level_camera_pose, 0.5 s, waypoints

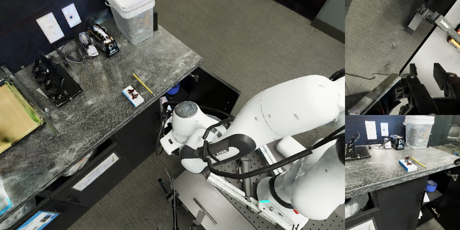R 48 923 270, 1 99 -13, 97 -4 -22, 30. Camera 1334, 0 89 46, 100 0 0
R512731317501599487597496478030

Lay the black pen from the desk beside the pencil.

R525740289503598481591505542037
